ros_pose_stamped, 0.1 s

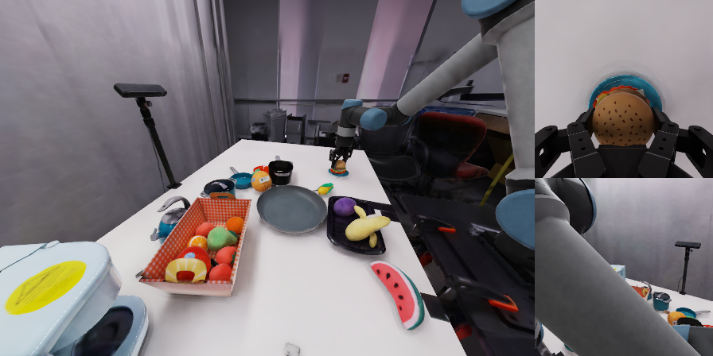R 431 -423 47, 0 0 -100, -71 -71 0, 60. Camera 532 434 427, 27 -82 -50, -95 -31 0
pose: {position: {x: 0.4315, y: -0.4233, z: 0.0471}, orientation: {x: -0.924, y: 0.382, z: 0.001, w: 0.001}}
gripper: {position: 0.0601}

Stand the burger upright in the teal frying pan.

pose: {position: {x: 0.4315, y: -0.4221, z: 0.0485}, orientation: {x: -0.924, y: 0.382, z: 0.001, w: 0.001}}
gripper: {position: 0.0199}
